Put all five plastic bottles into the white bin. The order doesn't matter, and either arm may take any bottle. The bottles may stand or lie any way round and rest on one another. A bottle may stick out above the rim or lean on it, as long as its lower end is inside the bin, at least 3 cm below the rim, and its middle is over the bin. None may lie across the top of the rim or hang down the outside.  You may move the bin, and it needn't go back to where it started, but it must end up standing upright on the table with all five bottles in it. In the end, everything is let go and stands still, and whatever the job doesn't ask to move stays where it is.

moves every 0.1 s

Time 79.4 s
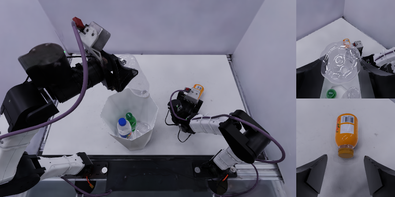C559 R559692364552523582585497447071 L488588329574511567568488427056

hold
hold
hold
hold
L501509501499500501505
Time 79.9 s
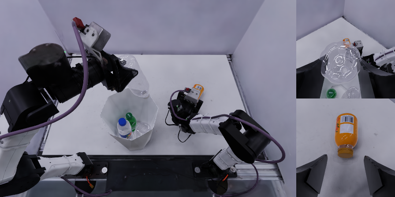C559 R559692364552523582585497447071 L488588329574512567568488427056

L503519502498500503500
L504533503497499505500
L506542504496499506500
L507544504497499506500
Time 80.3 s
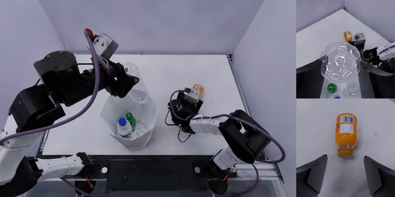C559 R559692364552523582585497447071 L489596329573519566569489428056

L508541505498499505500
L508540505499499504500
L508539505499499504500
L507539505499499503500
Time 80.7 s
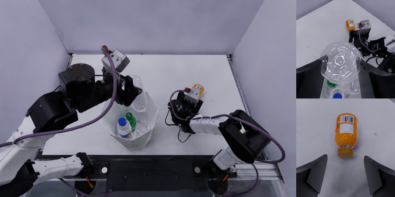C559 R559692364552523582585497447071 L491613330570529565570491429056

L507538505500499503500
L507539505500499503500
L508539504500499503500
L508539504500499503500
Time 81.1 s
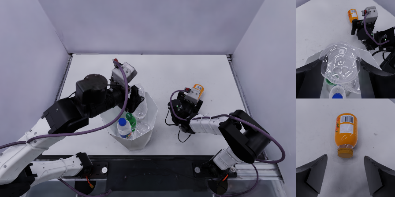C559 R559692364552523582585497447071 L492628330567536565571493430056

L507540504500499503500
R502505505499501501500 L506540504500499503500
R506511510498502502500 L506540504500499503500
R509519516497503503500 L506539504500499502500
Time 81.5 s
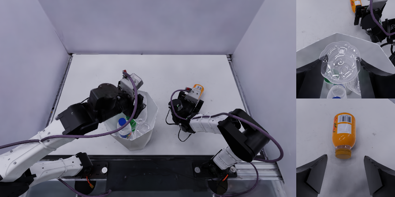C559 R561694364554523581584496446071 L493640331565542564572495431056

R507522519497502504500 L507538503500499502500
R500515517499501505500 L505526503
R496509518501499506500 L505522502501499500500
R493503519504499506500 L505519503501499500500
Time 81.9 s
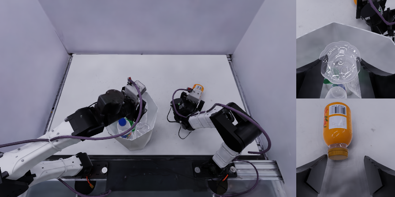C559 R565702367557528577582491443071 L494651331563545564572496431056

R494503519504499506500 L505523503
R494502518504499504500 L504523502500499501500
R493500517504498504500 L504521502
R493497516504498504500 L504517502500500501500
